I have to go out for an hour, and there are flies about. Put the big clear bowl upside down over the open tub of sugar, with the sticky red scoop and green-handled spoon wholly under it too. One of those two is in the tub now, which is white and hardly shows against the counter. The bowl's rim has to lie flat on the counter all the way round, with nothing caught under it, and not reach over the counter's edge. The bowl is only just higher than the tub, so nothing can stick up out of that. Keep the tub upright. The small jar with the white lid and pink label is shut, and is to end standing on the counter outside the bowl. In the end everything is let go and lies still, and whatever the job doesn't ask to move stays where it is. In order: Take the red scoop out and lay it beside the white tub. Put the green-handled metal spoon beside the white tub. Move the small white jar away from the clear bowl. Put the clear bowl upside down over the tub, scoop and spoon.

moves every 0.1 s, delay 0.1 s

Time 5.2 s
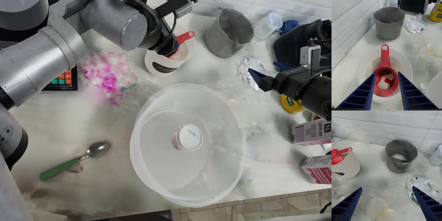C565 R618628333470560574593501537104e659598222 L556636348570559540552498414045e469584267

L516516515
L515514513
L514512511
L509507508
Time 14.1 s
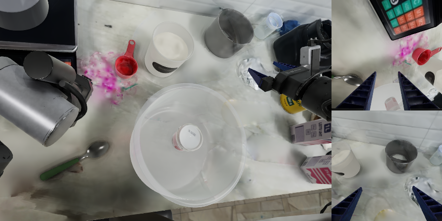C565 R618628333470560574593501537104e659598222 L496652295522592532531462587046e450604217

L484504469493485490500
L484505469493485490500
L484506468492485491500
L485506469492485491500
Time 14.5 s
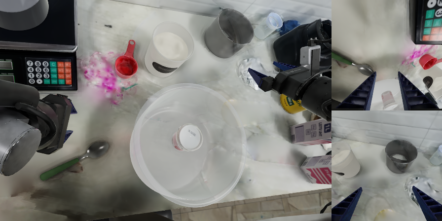C565 R618628333470560574593501537104e659598222 L491654284529591529509468594046e449603204

L486507469493485490500
L485508469493485490500
L485508470493485491500
L487507475493487492500
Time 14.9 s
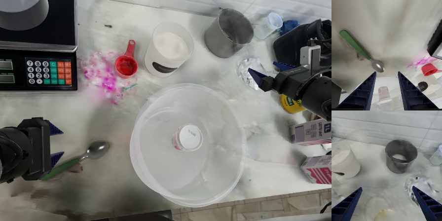C565 R618628333470560574593501537104e659598222 L485656270537589526481480596046e452601188

L491506483495491495500
L492505486496492495500
L495504486496492494500
L494505488496492496500
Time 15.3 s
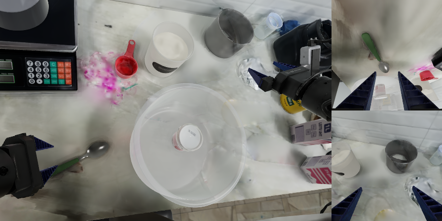C565 R618628333470560574593501537104e659598222 L482658264541587525470487594046e455600181

L495503491497494497500
L496502493498496498500
L497502495498495497500
L498502495498494496500
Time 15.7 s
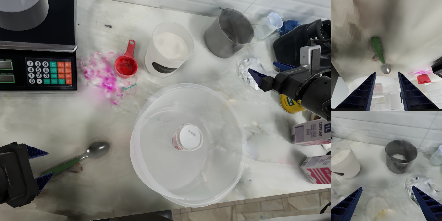C565 R618628333470560574593501537104e659598222 L481659260544586525461493592046e457599177

L497503495497494497500
L498503495497494497500e499496495
L498502495497495496500e500496495
L498503494497496497500
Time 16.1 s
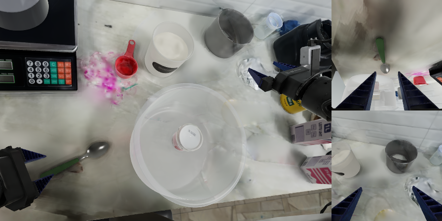C565 R618628333470560574593501537104e659598222 L480660258547585526454499589046e458599175

L498502497
hold
hold
hold
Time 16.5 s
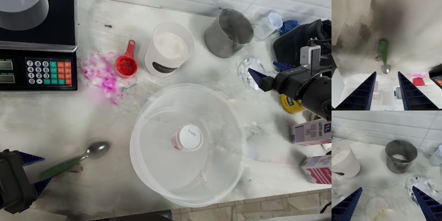C565 R618628333470560574593501537104e659598222 L480661257547584526452500588046e459599175

L505509499
L511519498500498500500
L515524500
L514524502
L512520505
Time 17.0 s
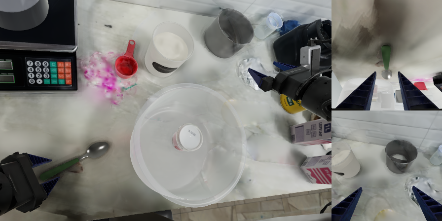C565 R618628333470560574593501537104e659598222 L483668258546584527450500587046e462601174

L511518505
L508512504
L505507502
L502503501500500500460
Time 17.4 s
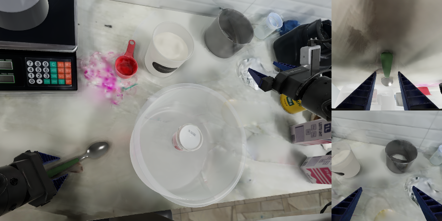C565 R618628333470560574593501537104e659598222 L487674259547584527450500587046e464605176

L501502500500500500460
L501501500500501500469
L500501500500501501487
L500501500500500501487
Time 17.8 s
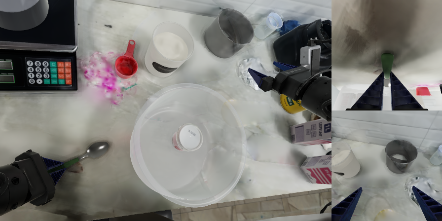C565 R618628333470560574593501537104e659598222 L487675260547584527450500587014e464605177

L500501499500500500487
L500487499
L500473499
L499465502
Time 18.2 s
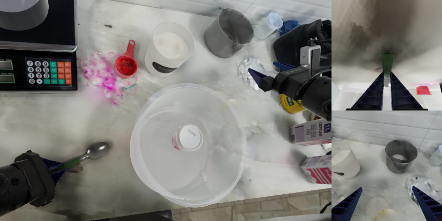C565 R618628333470560574593501537104e659598222 L488671259547584526450501586014e464604176

L500466501
L500481501
L500494501
hold
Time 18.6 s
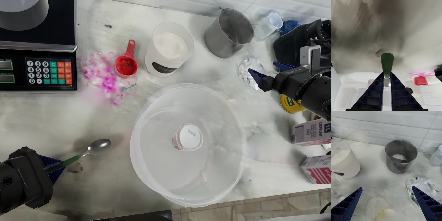C565 R618628333470560574593501537104e659598222 L488661260547584527450500587014e460601177

hold
L502483506497502497490
L505467513495504494490
L507458522494507492490
L511456523491509489490
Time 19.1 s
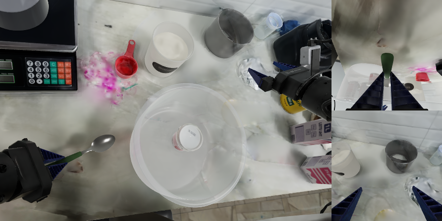C565 R618628333470560574593501537104e659598222 L490652262554582519454509588014e454601184

L514455526491509489490
L518456527491508489490e471479558
L520459526493508489490e475475554
L519464524493507491490
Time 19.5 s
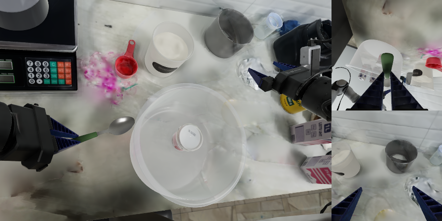C565 R618628333470560574593501537104e659598222 L497631274570571500471530591014e442596209

L521468523493506492490
L521471523495506492490e498485544
L522475521496505493490e499483538
L520479521496504495490
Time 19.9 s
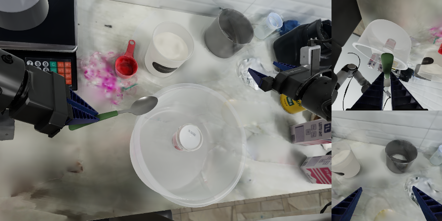C565 R618628333470560574593501537104e659598222 L506619283578561488482540590014e441591228

L522480520497504495490
L522480520498504494490
L523483520498504495490e509487532
L524485521498504496490e510484532
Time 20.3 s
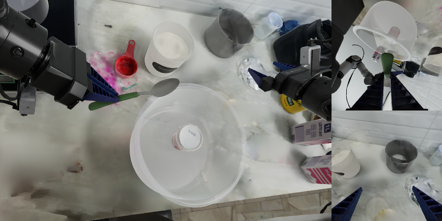C565 R618628333470560574593501537104e659598222 L516611291582554481491545589014e445588241

L524489521499504498490
L527490521500503497490
L526495522501503498490
L526499522502503500490
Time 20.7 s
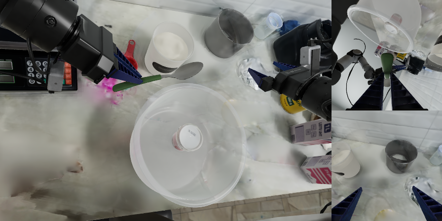C565 R618628333470560574593501537104e659598222 L525607299583551477497546589014e451585252

L526504522503502501490e518489523
L526508522504501502490e517489520
L522515520504501504490
L522518519506501504490
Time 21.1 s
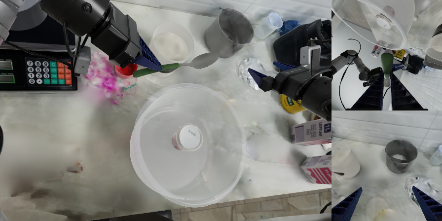C565 R618628333470560574593501537104e659598222 L535610308581554477498541591014e459582261

L519523518506500505490
L516526516506500505490
L513529514507499506490
L511531512507499507490
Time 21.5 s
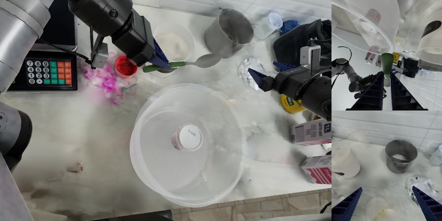C565 R618628333470560574593501537104e659598222 L543622317576563484494531595014e466583266

L509531509507500506490
L507532508506500506490
L505534507506499507490
L504535506506499507490
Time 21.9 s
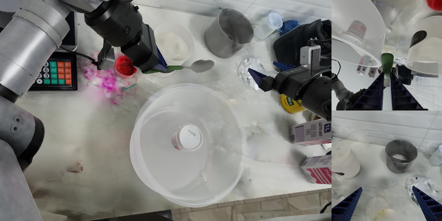C565 R618628333470560574593501537104e659598222 L545633320571570490491522597014e469585266

L503534504506499506490
L503534504506499506490
L502535502506500506490
L501535502505500506490
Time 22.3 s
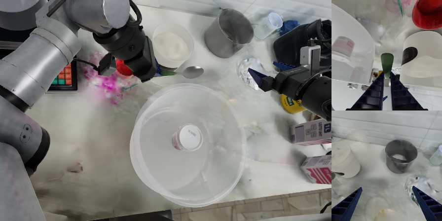C565 R618628333470560574593501537104e659598222 L546649323563578499487511599014e472590265

L500535501505499506490
L500534501505499506490
L500521499503500503490
L500517500502500502490
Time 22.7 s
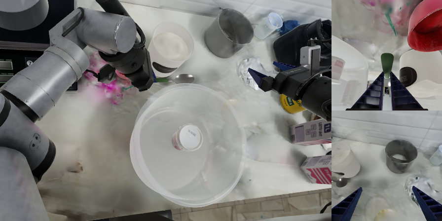C565 R618628333470560574593501537104e659598222 L546662324557582505485504599014e474593263

L499519501503500503490
L500519499502500503490
L500514499502500503490
L500512500
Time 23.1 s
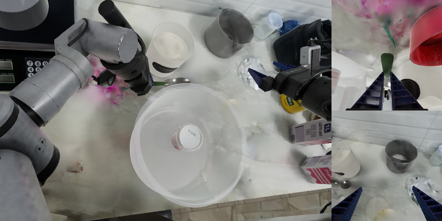C565 R618628333470560574593501537104e659598222 L546669324553584508485500599014e476596262

L501510499e507507497
L500509500
L501506500
L500505501
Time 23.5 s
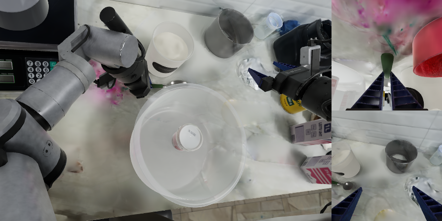C565 R618628333470560574593501537104e659598222 L546672324553585508485500599014e477597261

L500505500
L500505500
L501505500
L501503500500500499520
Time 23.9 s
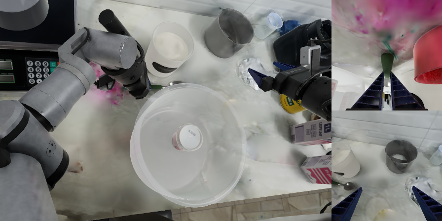C565 R618628333470560574593501537104e659598222 L546674324553585508485500599014e478598261

L500502500500500500520
L500501500500500500515
hold
hold
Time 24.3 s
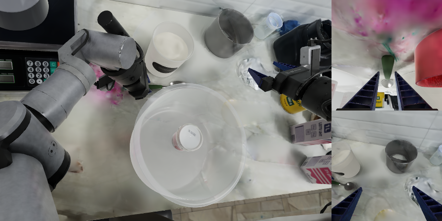C565 R618628333470560574593501537104e660597223 L546675324553584508485500599033e478598261

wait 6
R490500490495495496500 L496487499
R480501481490491493500 L491475498
R473500480489489492500 L483473493502502500500
R472502479489489492500 L479477486503504500500
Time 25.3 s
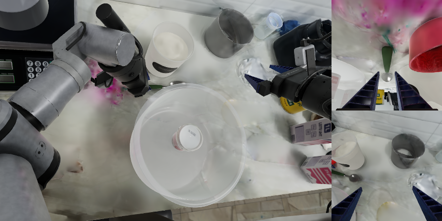C565 R612629326468571563589499546104e662594228 L542667323553584509486499599033e472596260

R483500488494493495500 L486488489
R483500488495493495500 L487490487502502499500
R478503481491490493500 L481487481502503498500
R472500478490487492500 L475488477502503498540
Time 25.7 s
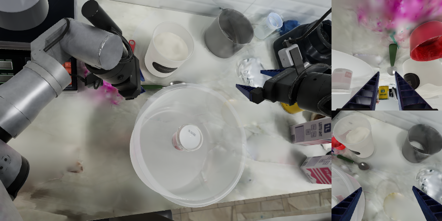C565 R604630319468581550582497557104e662590238 L535661317555583509490495599033e462595254

R474499478490488491500 L479489475503504498540
R474499477490487491500 L480492473502503497540
R474499477491487492500 L481493471501503496537
R475499477491487492500 L483495469500502495525
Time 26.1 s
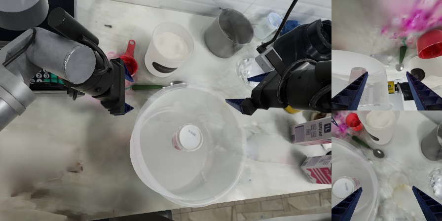C565 R595630310471590534572497570104e659586251 L528657308558581509494493600086e452594245

R476499475491486491500e488478535 L485496469500501494510
R477499475492486491500e488475534 L486498467500500494500e484503464
R481501476493486490500 L487499466499500493500e486503463
R479503475494486491500 L491499465498499491500
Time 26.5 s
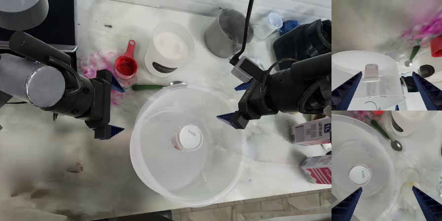C565 R585630299478596517556498583104e653580264 L522656295566575509495493600103e444594231

R479504474494487491500e475489528 L491500466497498491500
R488502484497492495500e489482518 L495500479498499495500
R491503488498493495500 L497501483499499496500
R490506484497492493500 L499499480499499494500
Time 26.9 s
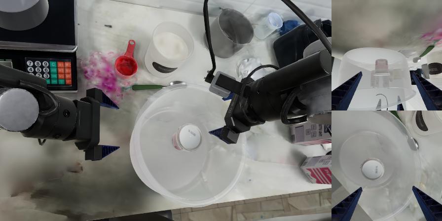C565 R579631289488599507542499591104e643575274 L520655283574567509493495600103e441594219

R487506484497492494500e481490517 L497501477497499494500
R494503492498496497500e493482511 L498500487499499497500
R497503495499496497500 L499501489499499498500
R497505493499496496500 L501500489499499497500
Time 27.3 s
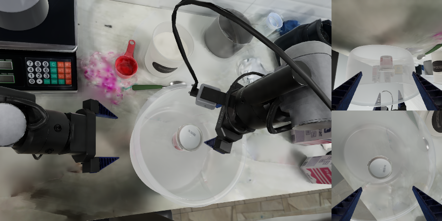C565 R575633285493600503534500594104e638572279 L519655277578563508491498600103e440594213

R495505493499496497500e490488509 L501500489499499497500
R496504495499497497500e494482509 L502500491
R499503498500498497500 L501500492499500498500
R498503497499498498500 L501500493
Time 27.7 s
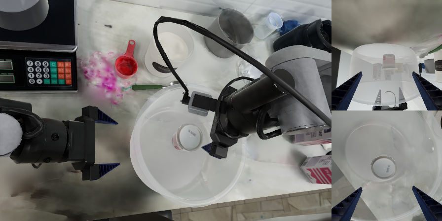C565 R574635282497600501529499596104e634568282 L520655273580559508491499600103e440594209

R497503496e495487505 L500501494499500499500
R497503496499498498500e495482506 L501500494500500498500
R499502498500497498500 L501500493
R499502499 L500501495
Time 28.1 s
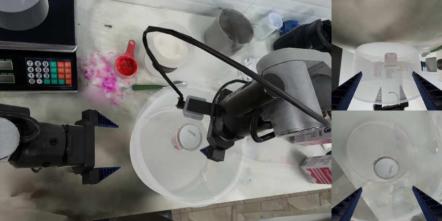C565 R572636280500600500526500596104e632564284 L520655270581558508490499600103e440594207

Re498491502
Re499491502
hold
hold
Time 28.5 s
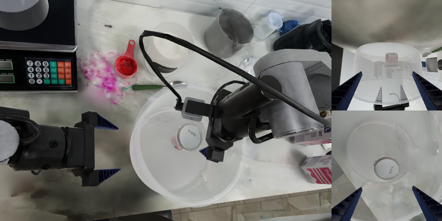C565 R572636280499600500525500597104e632563284 L520655270581558508490499600103e440594206

hold
R500514500
R499529500
R500536497
R501536497
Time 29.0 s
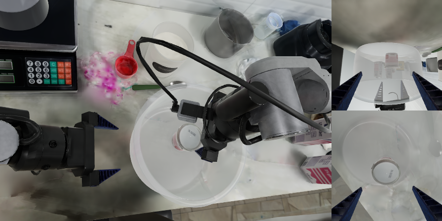C565 R572644281499600501526499597104e632566284 L520655270581558508490499600103e440594206

R501535497
R501536497e496516497
R501532498
R501528498
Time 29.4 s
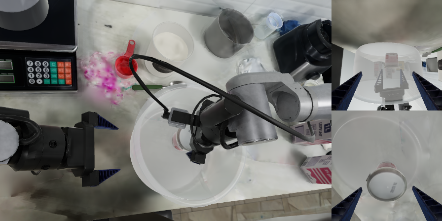C565 R572660280499600501526500597104e631574282 L520655270581558508490499600103e440594206

R500519499
R501512498
R500505499500500499460
R500502499499500499460
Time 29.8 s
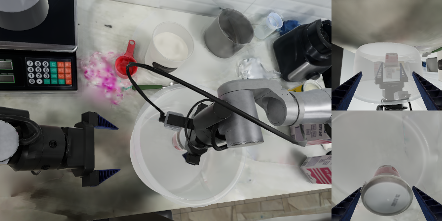C565 R572665280500600500526500597090e630577281 L520655270581558508490499600103e440594206

R500500500500500500460
R500500500500500500460
R500500500500500500460
R500501500500500500460
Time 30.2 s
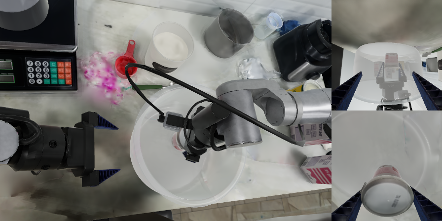C565 R572665280500600500526500597089e630576281 L520655270581558508490499600103e440594206

R500483500
R500465500
R497456503
R498457503
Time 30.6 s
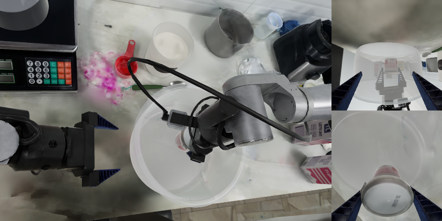C565 R572654279501600499526501596089e630572282 L520655270581558508490499600103e440594206

R498474502
R498492502
hold
hold
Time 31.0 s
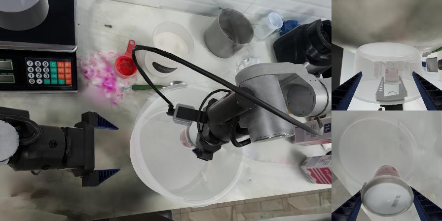C565 R572648280500600500526500597088e632566283 L520655270581558508490499600103e440594206

R507482503500507500490
R515465507500513500490
R521457514501515500490
R525458514500516500490
R526464514501514500490
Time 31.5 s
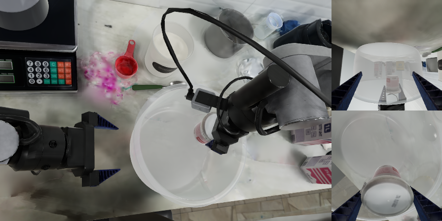C565 R579635282501600498544501590088e638559282 L520655270581558508490499600103e440594206

R526471514501513500490e524470486
R527478512501512500490e522473484
R528481514501512500490
R528487512500512500490
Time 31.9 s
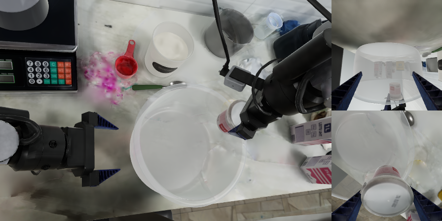C565 R591623288501600499560501580088e648549276 L520655270581558508490499600103e440594206

R530490514501513500490
R531496512500513500490
R531500513500513500490
R531506512500513500490
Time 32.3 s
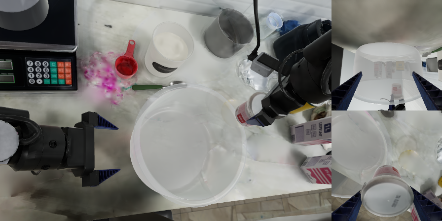C565 R603620293501600499573500568088e656545268 L520655270581558508490499600103e440594206

R530510512500513500490
R529514511500512500490
R529517511500511500490
R527520509500511500490
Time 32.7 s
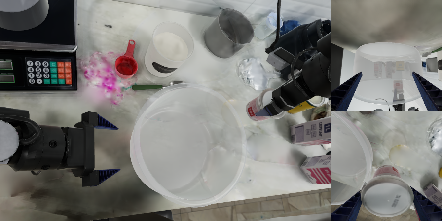C565 R615625298500600499584500555088e661545262 L520655270581558508490499600103e440594206

R526522509500511500490
R524524508500510500490
R523526508500510499490
R521527507500510500490
